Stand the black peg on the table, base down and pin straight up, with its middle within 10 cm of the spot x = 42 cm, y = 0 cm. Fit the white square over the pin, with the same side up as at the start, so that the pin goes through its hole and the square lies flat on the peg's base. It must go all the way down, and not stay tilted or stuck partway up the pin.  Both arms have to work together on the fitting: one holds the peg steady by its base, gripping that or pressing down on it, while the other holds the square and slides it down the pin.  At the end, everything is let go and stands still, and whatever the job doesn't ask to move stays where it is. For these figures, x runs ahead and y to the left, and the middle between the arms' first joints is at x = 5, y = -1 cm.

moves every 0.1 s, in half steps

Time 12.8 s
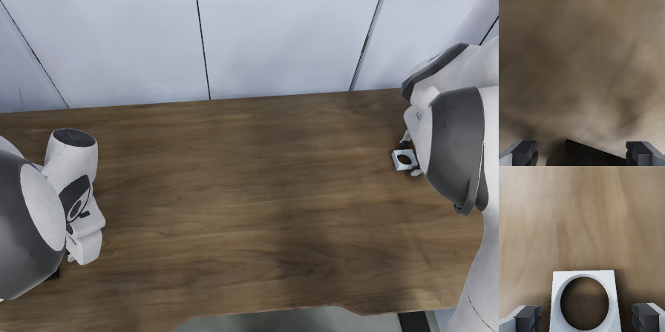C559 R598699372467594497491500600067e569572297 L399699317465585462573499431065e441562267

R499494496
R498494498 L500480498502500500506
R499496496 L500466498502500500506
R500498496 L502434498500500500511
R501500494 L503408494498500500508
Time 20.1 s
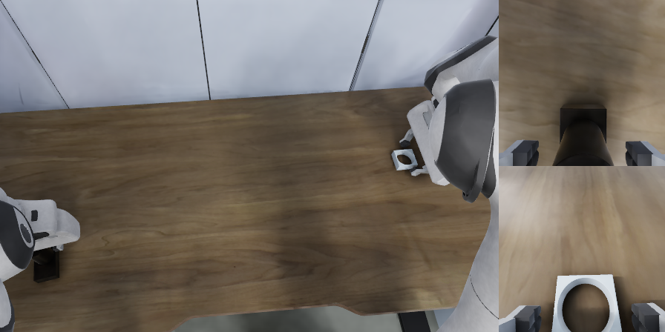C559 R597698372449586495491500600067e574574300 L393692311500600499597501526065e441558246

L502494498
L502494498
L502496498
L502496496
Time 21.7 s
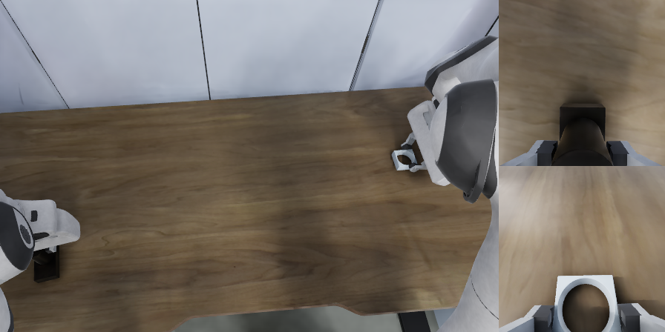C559 R597698372449586496491500600045e574573300 L393691311500600500596500526036e441558245

R500502500500500500487 L500500500500500500487
R500494500 L500490500
R500486500 L500480500
R488466503500494500490 L519468508500504500490
R475448503500490500490 L538458515500508500490
R459438505498486500490 L563464526500514500490
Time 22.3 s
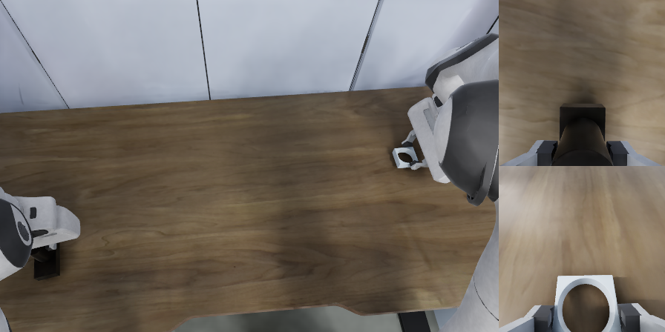C559 R597695372449586495489499599045e574572298 L395688312501600500597499524036e443558241

R443434505498482502490 L584474535500518502490
R437440504498480502490 L594486536498518502490
R435448502498478502490 L602494539498516502490
R435454502496478501490 L602498539498514502490
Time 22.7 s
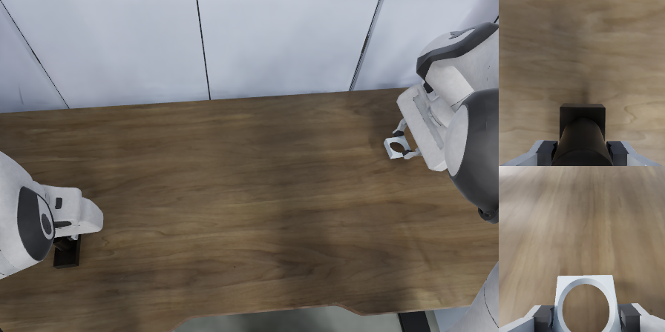C559 R589687374450586491481498598045e573569293 L407685317500600501599500513036e446557237

R437456502496478501490 L602500541498514502490
R451466502496482501490 L577500532498508500490
R453468504496482500490 L577500532498508500490
R453470506496480500490 L581500532498508500490
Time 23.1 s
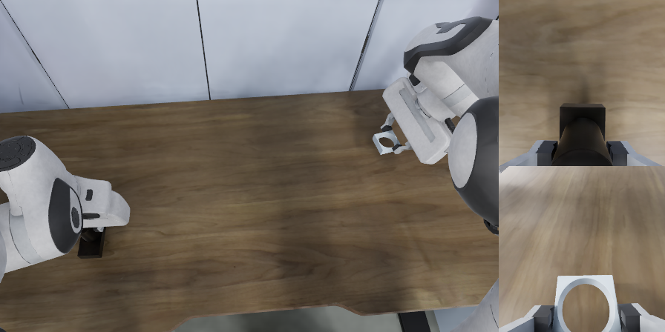C559 R581682374451586487472498596045e572567290 L419685322501600501600499505036e447557238

R445468507496478500490 L592500536498510502490
R455474507496482500490 L577500530498508502490
R453478508496482500490 L581500532498508502490
R451482506496482500490 L582502534498508502490
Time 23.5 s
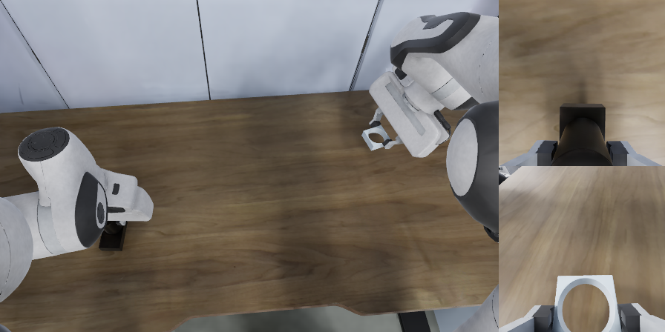C559 R574679375452586484465498594045e571567289 L430685325501600501600499498036e448557239

R447484508496480500490 L592502541498510502490
R457488507496482500490 L574502537498508502490
R455490507494482499490 L577504542498508502490
R453492508494480499490 L581508544496510501490
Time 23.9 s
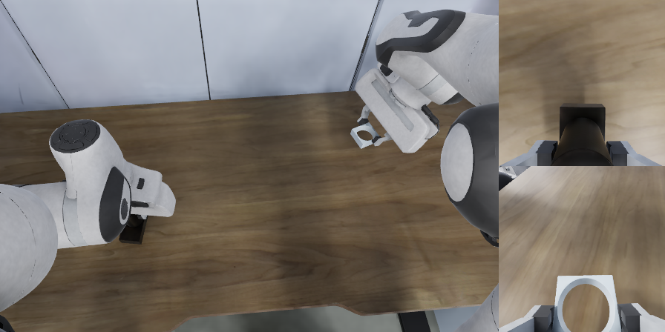C559 R568678376453586481459498591045e570567289 L439684329500600502600500491036e449557239

R446496510494478499490 L591510547496510501490
R457498509496480498490 L575514542494508501490
R456502511496480498490 L581516544494508501490
R454504512494478497490 L585518547494510501490
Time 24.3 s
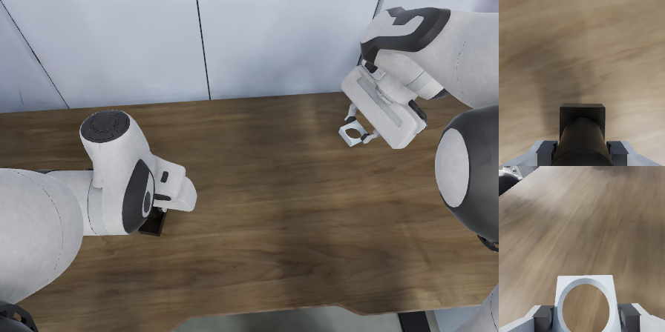C559 R561677377454586477452498587045e568567289 L451683333501600502599500483036e450557242

R448506514494476497490 L595516550494510501490
R460508515494480497490 L579516542494506501490
R458512517494478497490 L583518542494508501490
R456514517494476497490 L587518545494510501490
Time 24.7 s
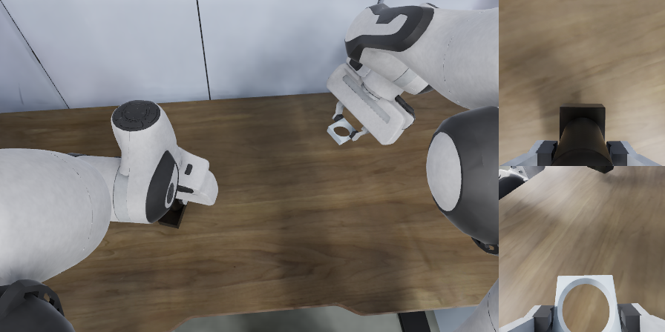C559 R554676378456586474445498584045e567567290 L461683338501600502597500476036e452557247

R449514518494474497490 L599518548494512501490
R460514515496478498490 L584518541494508501490
R458514517496476498490 L588520541494508501490
R456514515496476498490 L591520543496508501490
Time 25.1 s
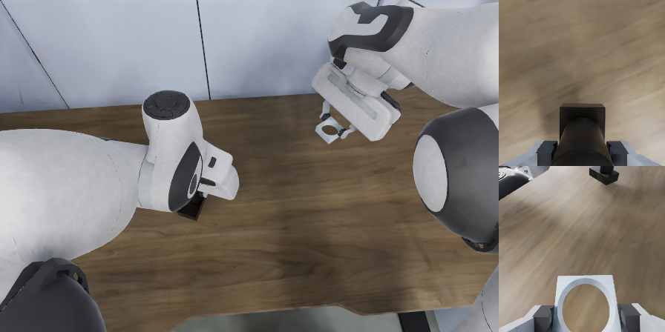C559 R547676379458586470439498579045e564569291 L472683343501600502595500468036e454558252

R450512516494474497490 L601520547496510501490
R460512515494478497490 L584520539496506501490
R451514518494474497490 L588522539494508503490
R445514519496472498490 L592522541494510503490
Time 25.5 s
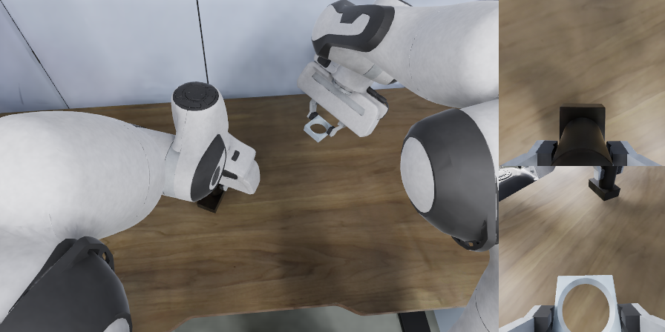C559 R540676380461586467433498574045e562570293 L483682347501600502593500462036e456559258

R447514518496472498490 L584522541494508503490
R435514520496468498490 L580530538496508503490
R427514521494466497490 L570540535496506503490
R418516524494462497490 L553546527496502503490
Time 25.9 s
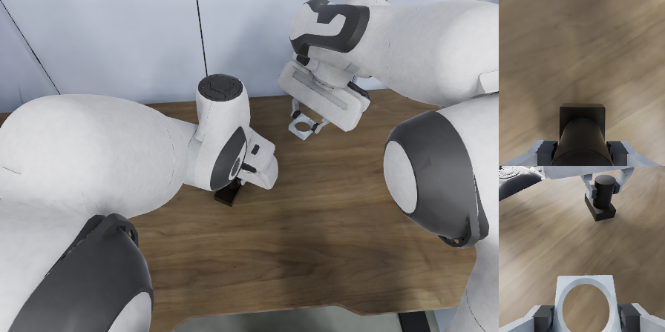C559 R531675381465586463425498566045e559572296 L492684351502600501590499457036e459561263

R418516524496464498490 L538546521
R439518523496470498490 L526540515
R449518520496472498490 L523534513
R458516517494474497490 L521530513
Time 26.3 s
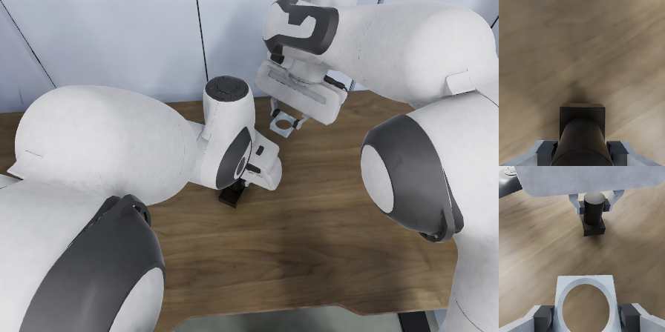C559 R521676383470586459417498556045e555576299 L493687351502600499590498456036e460562267

R462514515494476497490 L521526513
R468512514496480498490 L521526513
R470514514496482498490 L521526513
R474514511496482498490 L521526513
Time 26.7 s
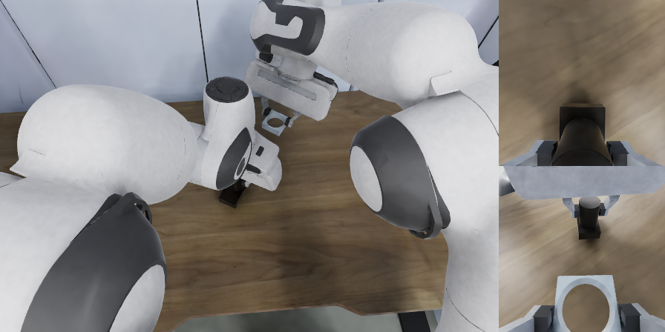C559 R516676384473586457414499551045e553578301 L493687352502600499590498456036e460562267

R477514509496484498490 L521526513
R477514509496484498490 L521528513
R481514508494486497490 L519526512
R481512508494486497490 L519526510
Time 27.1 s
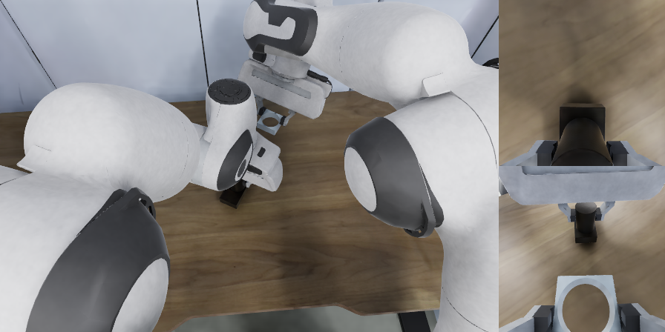C559 R514676385475586456413499548045e552579302 L494689352501600499590498456036e460563269

R483514508494486497490 L515522510
R487514508496486498490 L515518508
R489514507496488498490 L513514508
R493514505496490500490 L513512508
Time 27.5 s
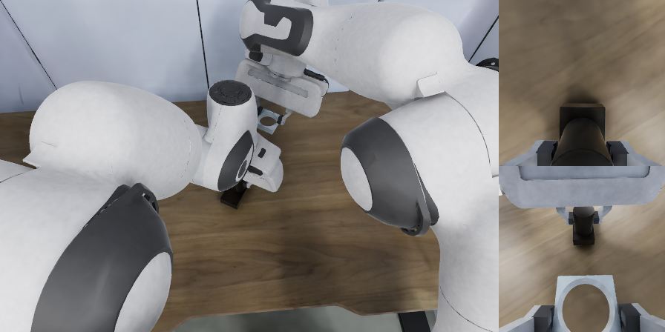C559 R512676385475586456412499547045e551580302 L494690352501600499590498456036e461563270

R494512503496490500490 L513512508
R496512503496490500490 L513512508
R496512503496490498490 L513512506
R495512505496492498490 L510510503
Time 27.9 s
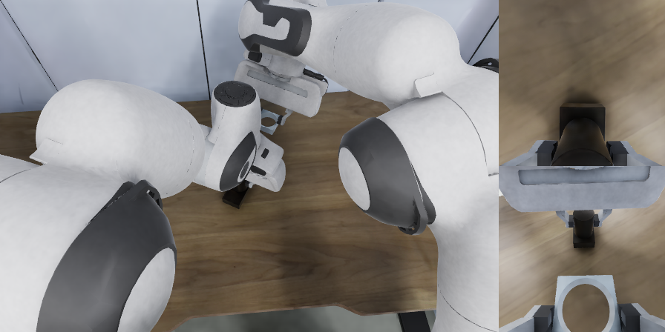C559 R512676385476586455411499545045e551581303 L495690353500600500590499457036e461563271

R495510505 L506506503
R498506504
L498504500
L498504500
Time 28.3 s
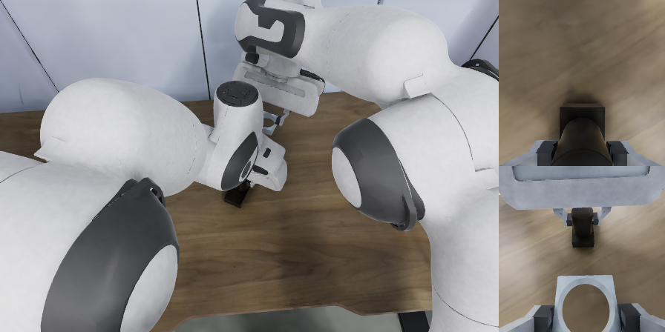C559 R511678386478586453409500543045e550583305 L496691353500600500591500458036e461564271

R502494498 L498504500
R502494496 L498504500
R502496496 L498504500
R502496496 L498504500
R502496496 L498504500
R502496496 L498504500
R502496496 L498504500
R502496496
R502496496 L498504500500500500531
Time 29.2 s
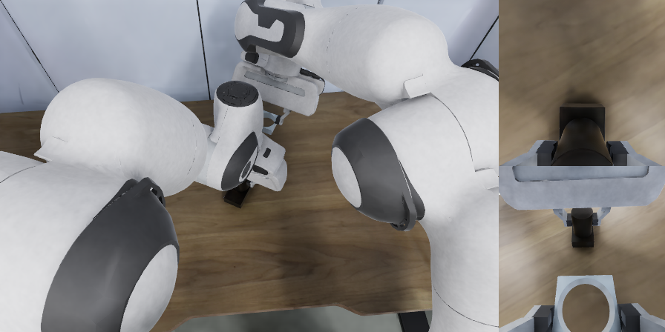C559 R511678386478586453409500542045e550583305 L496691353500600500591500458039e461564272

R502496496 L498504500500500500531
R502498496 L498502500500500500524
R502500496 L498494500
R502502496 L498486502
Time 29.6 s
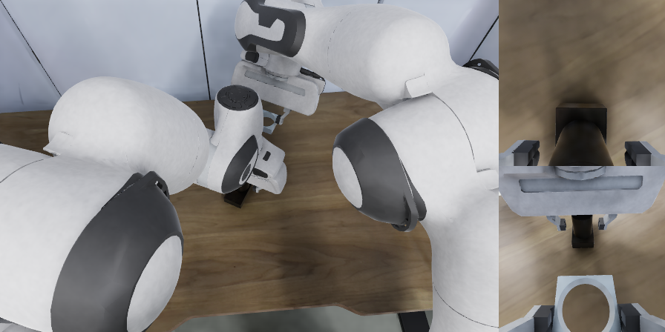C559 R511678386478586453409500542045e550583305 L496693353500600499591499458063e462565273

R502502496 L498482504
L498482502
L496486498
L493488489506500499500
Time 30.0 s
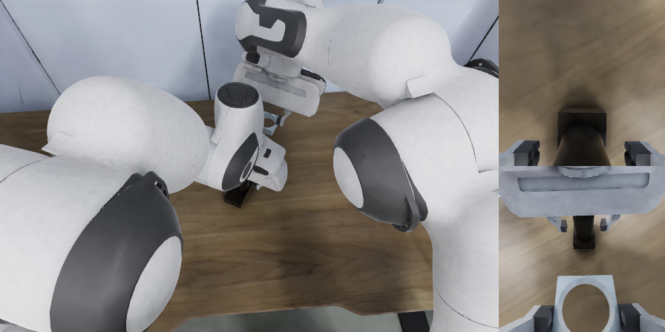C559 R512678385478585453410500543045e550583304 L496692354501600500591499458063e462565273

L490490483510500497500
R497500496 L485494472519500492500
R493502489 L481498459528500487500
R484502470 L478506451532500486500
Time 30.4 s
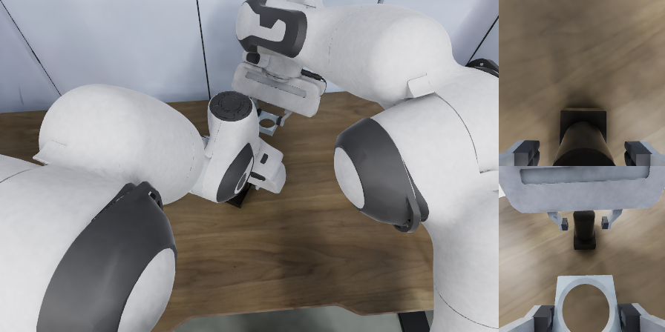C559 R512678385478585453410501543045e550582304 L496692353505599510591500458063e461563270

R474504452 L477512445534502484500
R462504435 L478518447530502486500
R457504426 L480520453526502487500
R465502441 L484516468517502492500
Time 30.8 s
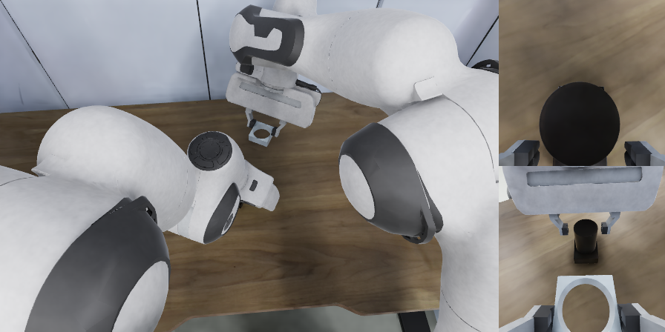C559 R508678377479585452409501542046e550579300 L494694347512596526591500458063e460562268

R468502446 L486514480509502495500
R473502454 L491516489
R477504459 L495518495
R478504467 L494518497502502498500
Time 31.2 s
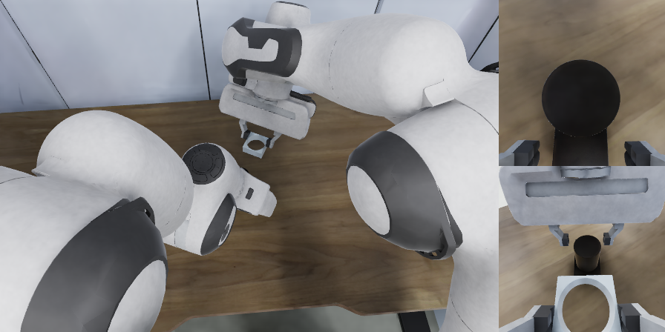C559 R505678370479585452409501541046e551575296 L493695345513595529591500458063e460562269

R479502473 L497522496
R481502477 L497524496
R480502479 L495524495
R480502481 L496524498
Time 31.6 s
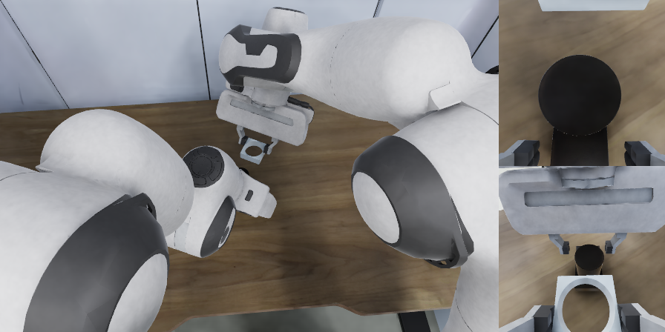C559 R504679366479585452409501541046e551574294 L493696345514595529590500457063e460563270

R480502483 L496522498
R480502485 L496522498
R480502485 L496520500
R481502490 L496520500
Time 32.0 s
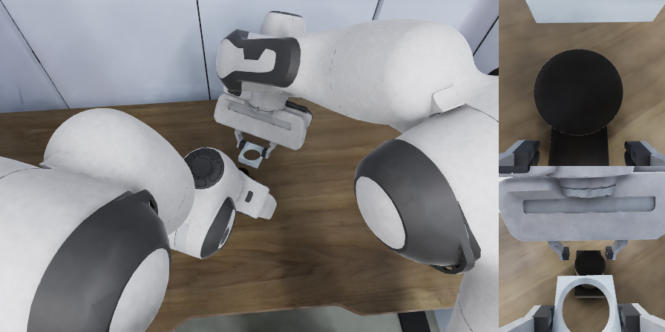C559 R503679364479585452409501541046e551573292 L493697345514595529590500457063e460563271

R485500494 L496518500
R486500498 L496516500
R486500500 L496516500
R486500500 L496516500
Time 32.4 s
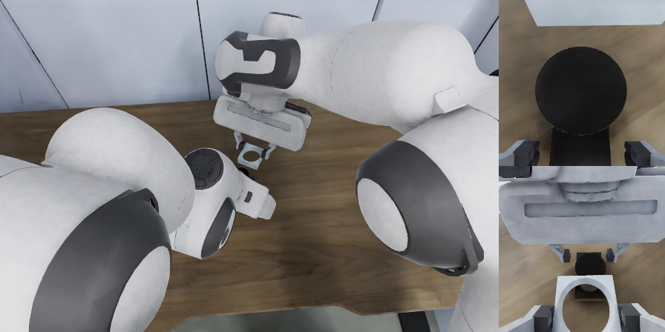C559 R502679363479585452409501541046e551572292 L492697345514595529590500457063e460564271

R486502500 L498514500
R488502501 L500512498
R490500499 L502506498
R494500499
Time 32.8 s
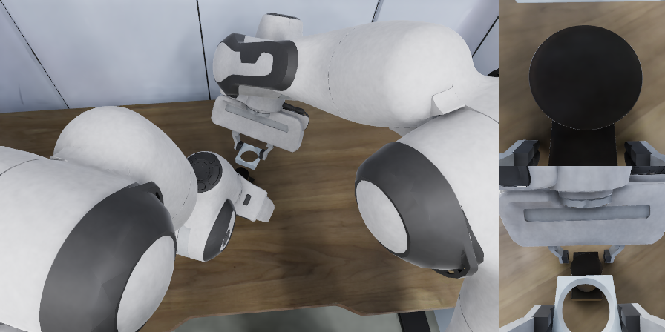C559 R501679363479586453409501542046e551572292 L492699345514595529590500457063e461564273

R496500500 L502496502
L502496502
L500496504
L500496502
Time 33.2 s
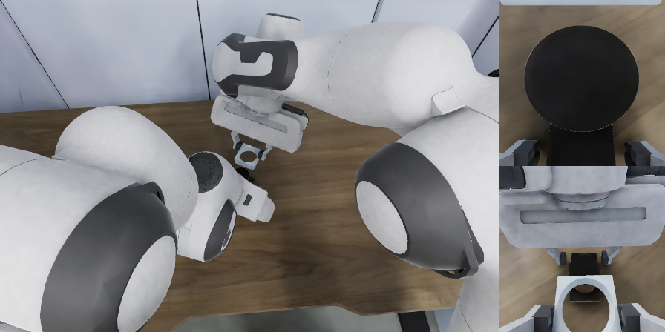C559 R501679363478586453410501543046e551572291 L492699345514595529590500457063e461564273

L500496502
hold
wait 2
L498498500500500500466
L498498500500500500466
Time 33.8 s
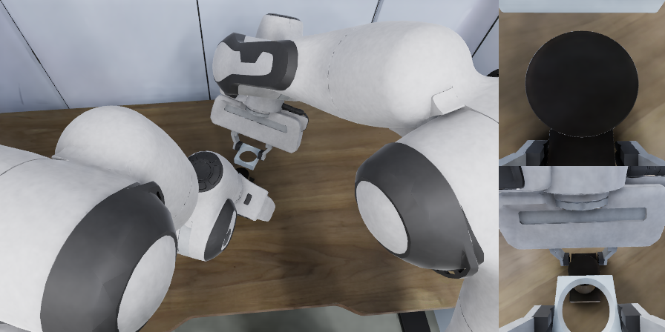C559 R501679363478586453410500543046e551572291 L492699345514595529590500457046e461564273

L498498500500500500481
L498498500500500500488
L498498500500500500488
L498498500500500500488
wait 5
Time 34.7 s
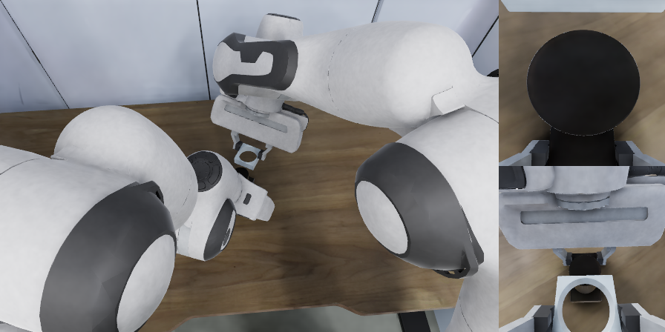C559 R501679363478586453410500543046e551572291 L492699345514595529590500457043e461564273

hold
hold
R497500494
R494500487
R489500476
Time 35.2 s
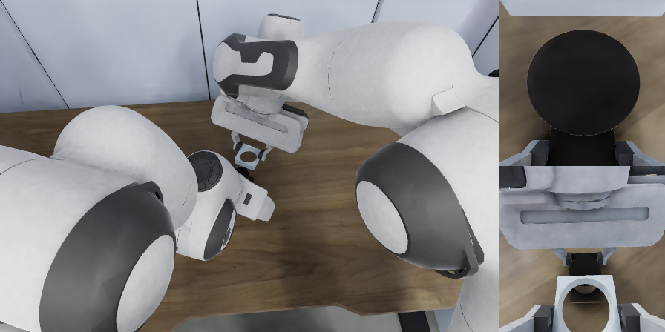C559 R501679363478586453410500543046e551572291 L492699345514595529590500457043e461564273

R484498468
R480498465
R482498470
R481498473
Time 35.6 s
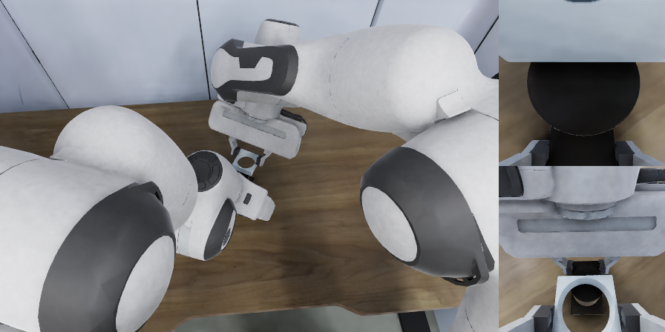C559 R499679359478585453409500542046e551571290 L492699345514594529590500457043e461564273

R483500476
R483500476
R483502476
R485502478
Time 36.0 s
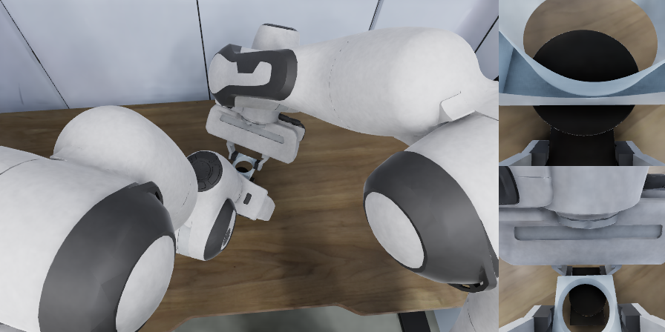C559 R498680356478585453409499542046e552570288 L492699345514595529590500457043e461564273

R484500480
R488500484
R487498488
R489498491
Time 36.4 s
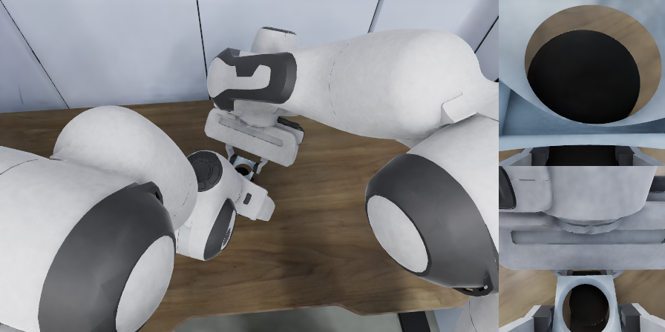C559 R498680355478585453409499542046e552570288 L492699345514595529590500457043e461564273

R489498493
R489498493
R489498493
R491498495
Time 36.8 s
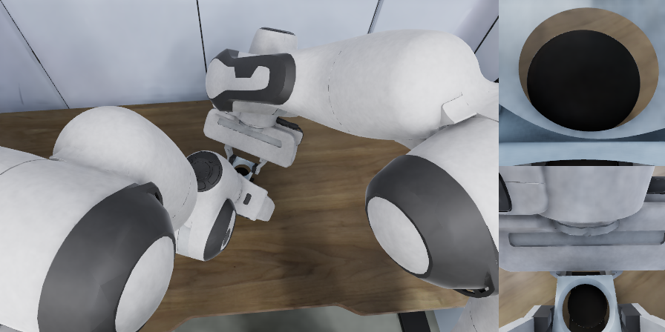C559 R497680355478585453409500542046e552570287 L492699345514595529590500457043e461564273

R495498495
hold
hold
hold
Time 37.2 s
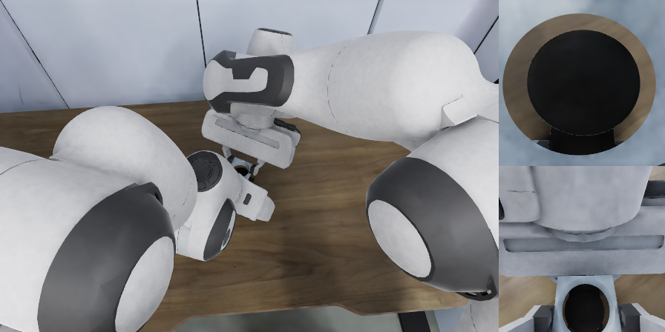C559 R496680354478586453410500543046e551570287 L492699345514595529590500457043e461564273

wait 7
R502502502
R504504502
R504510502
R504516502
R504518502
R502520502
R500522504
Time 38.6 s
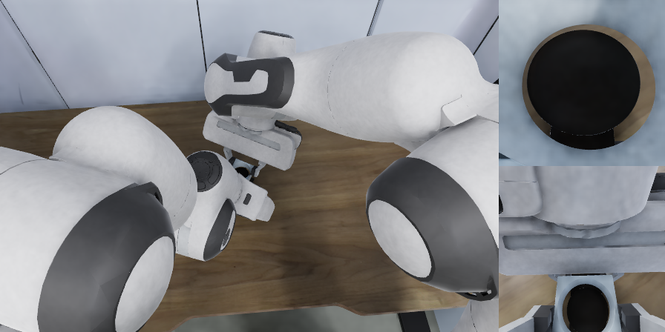C559 R497681354478586454410500543046e551570287 L492699345514595529590500457043e461564273

R499520506
R497516506
R497516506
R497516506
R497516506
R497516506
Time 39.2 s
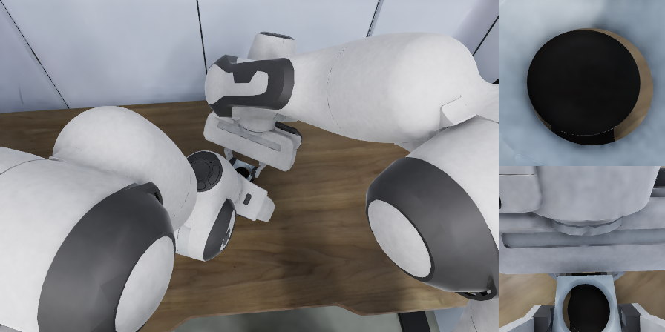C559 R497681354478586454410500544046e551570287 L492699345514595529590500456043e461564273

R497514506
R495512505
R495506505
R495502505
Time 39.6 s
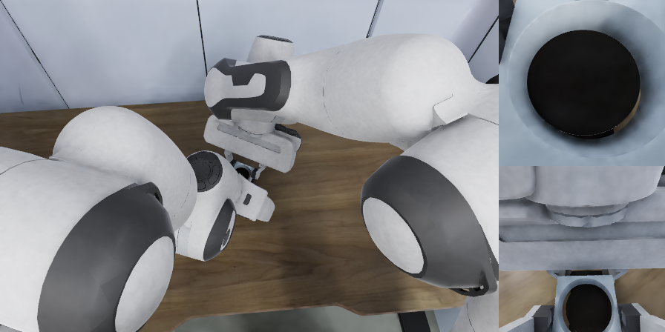C559 R497684354479586454410501543046e551570288 L492699345514595529590500456043e461564273

R495498505
R496494503
R496494501
R498494500
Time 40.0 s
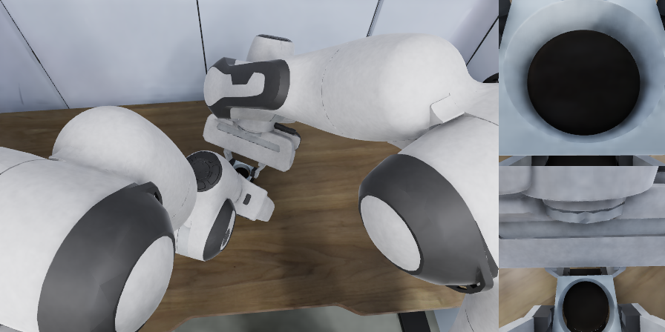C559 R497684354478586454410500543046e550571289 L492699345514595529590500456043e461564273

R500496498
R500496498
hold
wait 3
R500504498
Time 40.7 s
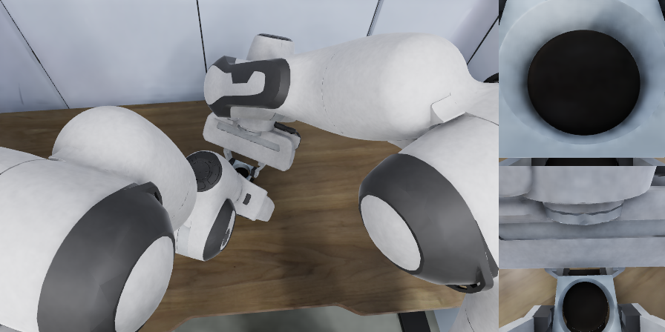C559 R497683354478586453410500543046e550571289 L492699345514595529590500457043e461564273

R500510498
R500524498
R500536498
R500536498
R500538500
R500536504
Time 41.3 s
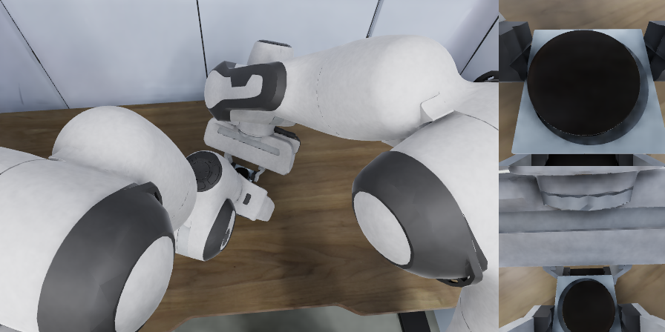C559 R497687354478585452410501543046e549572290 L492699345514595529590500457043e461564273

R500534504
R500528504
R500526504
R498526504
